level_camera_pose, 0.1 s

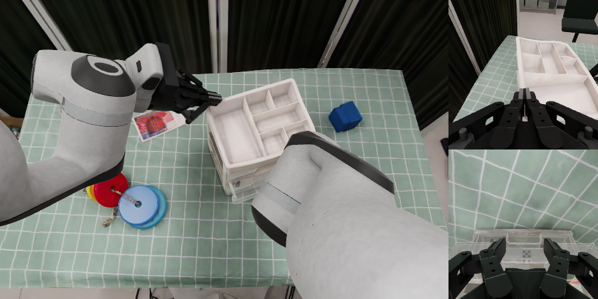R 132 761 192, -17 87 46, -94 0 -34, 53. L -21 584 356, 80 56 21, 26 0 -97, 1. Camera 847, 1 93 38, 100 -1 0
R533690298483587546406500466053 L495646339580556521526500403001

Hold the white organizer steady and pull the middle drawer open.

R533690297483587546406499466061 L495648338579557521526500403000
